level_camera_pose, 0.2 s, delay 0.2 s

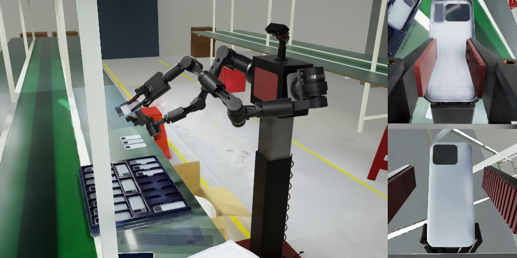R -339 558 1786, -20 -44 -88, 50 72 -48, 69. L -303 523 1764, -76 63 17, -50 -73 47, 31. Camera 871, 0 34 94, 100 0 0
R415640696480456412550572452069 L424631691424563517450427547031

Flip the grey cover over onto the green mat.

R416639695480457412550572453071 L424630691424562517451427547037
